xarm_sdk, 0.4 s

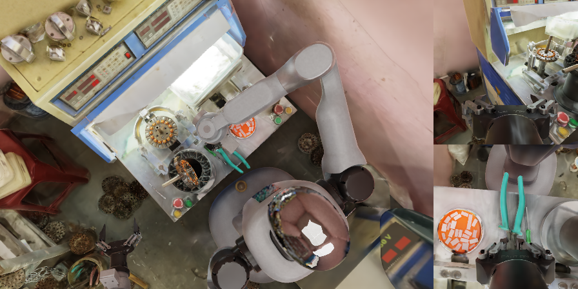R 336 7 19, -6 -2 -100, -23 97 0, 22. L 295 438 167, 75 -32 -58, -39 -92 0, 101. Camera 189 106 1344, 11 -7 -99, -57 -82 -1
right.set_servo_cartesian([336.5, 7.1, 18.8, -179.9, -3.8, -166.7])
right.set_gripper_position(189)
left.set_servo_cartesian([295.0, 438.0, 166.6, -180.0, -54.3, -23.0])
left.set_gripper_position(850)

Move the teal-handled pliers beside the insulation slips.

right.set_servo_cartesian([338.6, 9.5, 70.7, -180.2, -3.2, -166.4])
right.set_gripper_position(0)
